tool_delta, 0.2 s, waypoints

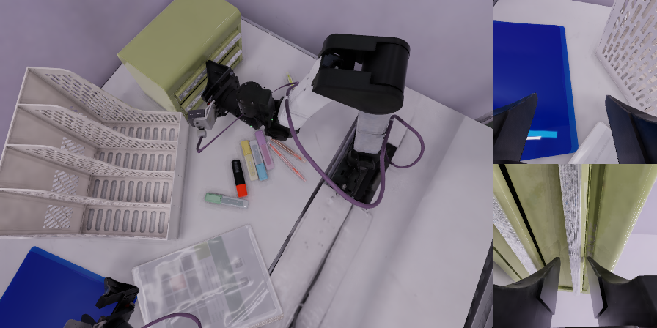R -98 604 407, -78 12 61, -10 -99 7, 34. L -336 641 -142, -84 19 50, 49 -12 87, 87. Camera 736, -1 97 25, 100 1 0

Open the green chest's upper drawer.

R499505509499500500499 L500500500
